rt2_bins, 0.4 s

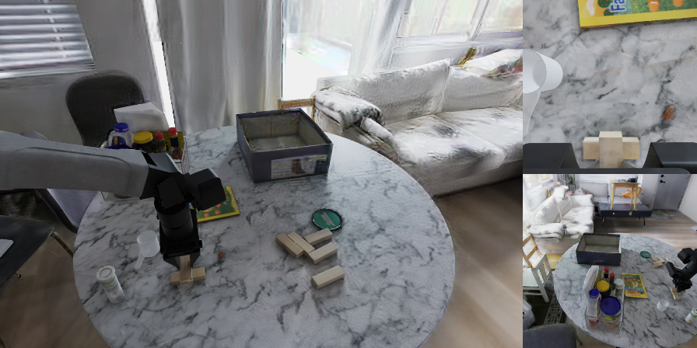R 383 -150 53, 19 24 -95, 75 -66 -2, 19. Camera 148 -518 583, 67 47 -58, 58 -81 1

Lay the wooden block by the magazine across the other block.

0 126 130 119 129 131 130 255
